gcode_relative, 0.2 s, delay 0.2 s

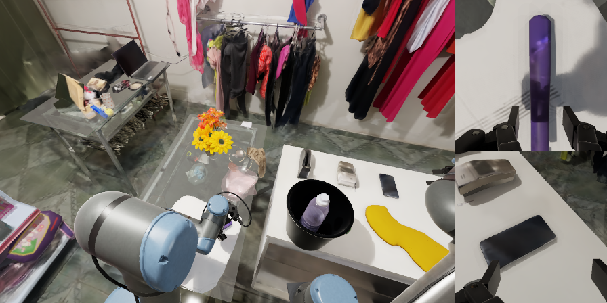R 452 -958 198, 54 49 -68, 66 -75 0, 88. L 312 50 35, 12 8 -99, -85 -51 -14, 45. Camera -119 9 1035, 68 -3 -73, -5 -100 0

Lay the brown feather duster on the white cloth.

T2 G91 G1 X-1.8 Y-2.2 Z39.5 A-0.6 B0.9 C0.0 S57.8
